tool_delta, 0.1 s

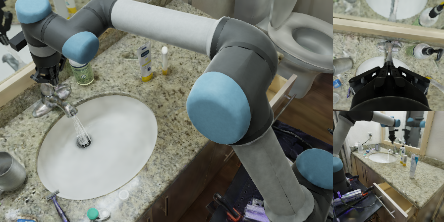R -340 749 629, -14 99 9, 55 0 84, 1. Camera 921, 0 82 57, 100 0 0

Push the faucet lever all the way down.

R482501511500500500499
